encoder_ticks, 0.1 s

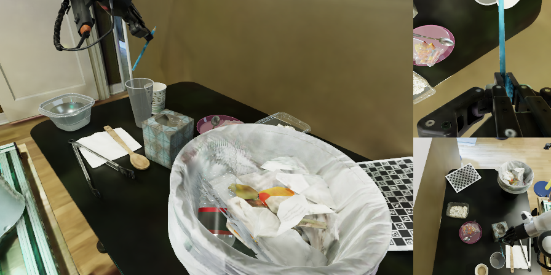R joints -9 -18 46 -149 105 185 -43, 476 183 349, 68 19 -71, 23 86 46, 6. Camera 126 -487 498, 55 62 -56, 76 -64 5
1944,1846,2571,350,3243,4153,1560,6

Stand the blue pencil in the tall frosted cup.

1738,1769,2831,399,3290,4125,1318,0
